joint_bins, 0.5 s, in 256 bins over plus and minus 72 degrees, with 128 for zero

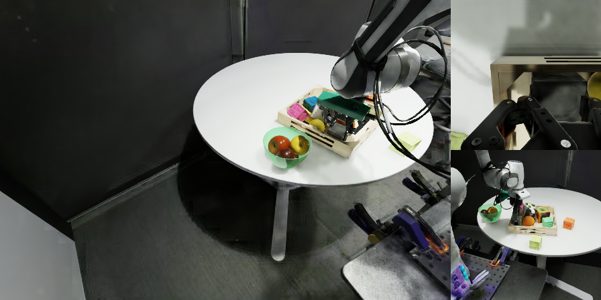R joints 12 31 -13 -131 20 160 57, 515 -33 47, 0 1 -100, 96 27 0, 49. Camera 157 529 574, 65 -26 -71, -44 -90 -8

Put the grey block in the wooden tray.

129 128 128 128 129 128 127 27
